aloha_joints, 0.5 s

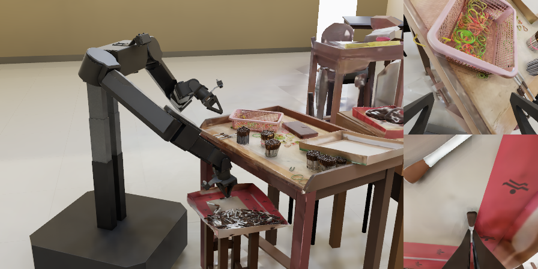R joints -61 11 113 -53 98 1 -40, 494 -51 -213, 13 15 -98, -76 64 0, 2. L joints 17 -36 -43 136 22 80 -67, 368 224 65, 78 -3 -63, 27 -89 37, 99. Camera 998 -1725 695, -33 88 -34, 94 35 0
[0.294, -0.632, -0.757, 2.368, 0.381, 1.401, -1.175, 0.99, -1.073, 0.195, 1.965, -0.923, 1.713, 0.015, -0.700, 0.02]

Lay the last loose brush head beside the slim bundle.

[0.294, -0.632, -0.757, 2.368, 0.381, 1.401, -1.175, 0.99, -1.117, 0.316, 1.924, -1.210, 1.671, 0.270, -0.742, 0.00]
